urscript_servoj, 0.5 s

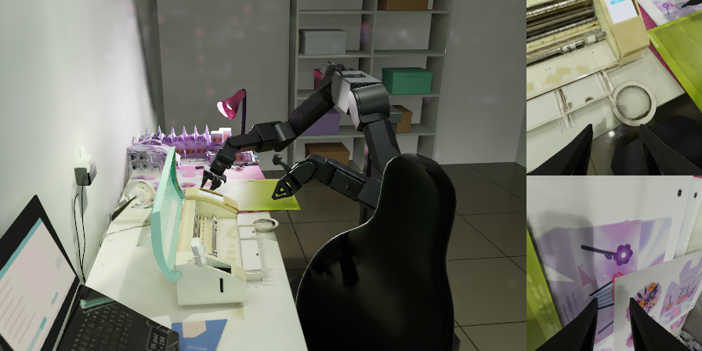R joints -42 22 44 -70 10 50 49, 559 -163 32, 52 -2 -85, 85 2 52, 31. L joints -10 -37 -15 134 31 10 -64, 303 198 152, 64 -30 -71, -42 -91 0, 45. Camera 502 1789 805, -9 -94 -34, -100 9 0
servoj([-0.7257, 0.3783, 0.7762, -1.2248, 0.1659, 0.8709, 0.8560]) # right
rq_move(176) # right
servoj([-0.1736, -0.6480, -0.2541, 2.3449, 0.5341, 0.1826, -1.1208]) # left
rq_move(140) # left

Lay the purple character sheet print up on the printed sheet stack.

servoj([-0.7065, 0.4306, 0.6455, -1.5050, -0.1105, 0.9918, 1.1912]) # right
rq_move(173) # right
rq_move(139) # left
